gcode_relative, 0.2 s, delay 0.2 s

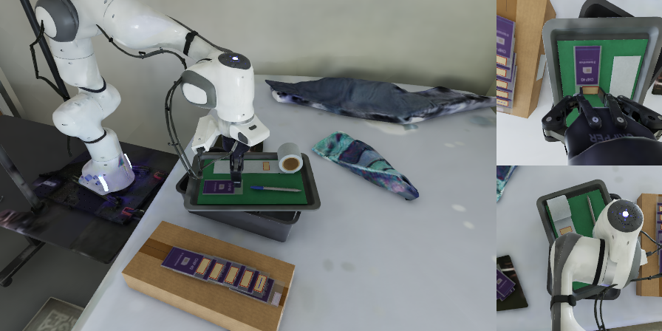R 578 -95 154, -2 1 -100, -30 96 1, 39. Camera 805 -671 714, -25 73 -64, 95 32 0

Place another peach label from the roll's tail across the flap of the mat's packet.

G91 G1 X0.0 Y0.4 Z-1.6 A0.0 B0.2 C0.0 S20.1
